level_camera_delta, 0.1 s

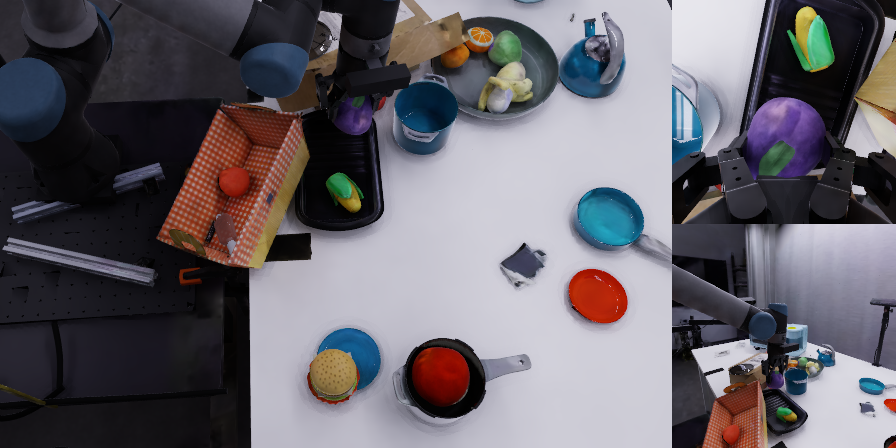R 21 806 622, -10 99 -3, -95 -10 -29, 58. Camera 926, -1 89 45, 100 1 0

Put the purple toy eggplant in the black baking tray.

R486507496500499500460
